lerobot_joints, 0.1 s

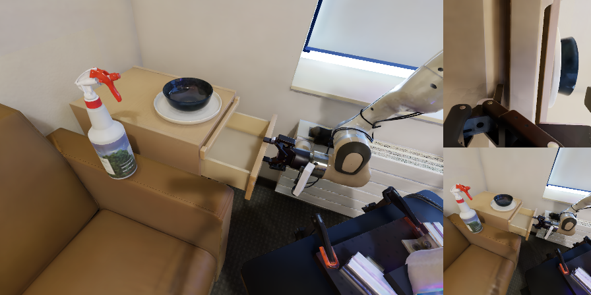R joints -47 77 21 -112 91 112 -99, 522 75 -50, 65 76 -1, 1 0 100, 89. Camera 58 423 487, 66 -27 -70, -33 -94 6
{"j1.pos": -47.4, "j2.pos": 76.8, "j3.pos": 21.4, "j4.pos": -112.3, "j5.pos": 91.4, "j6.pos": 112.3, "j7.pos": -99.5, "grip.pos": 100}

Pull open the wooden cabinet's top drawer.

{"j1.pos": -47.9, "j2.pos": 77.6, "j3.pos": 22.1, "j4.pos": -111.9, "j5.pos": 91.0, "j6.pos": 112.6, "j7.pos": -99.5, "grip.pos": 100}
